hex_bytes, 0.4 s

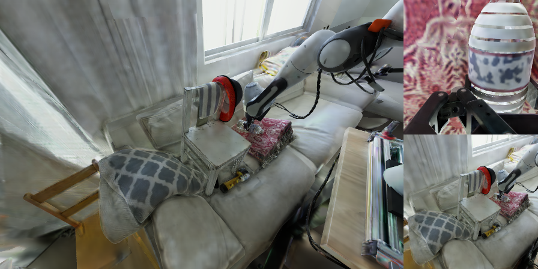R 318 683 778, 16 99 4, -66 14 -74, 63. Camera 790, -4 68 73, 100 6 0

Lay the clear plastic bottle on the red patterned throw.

80D8238137FE81880424B
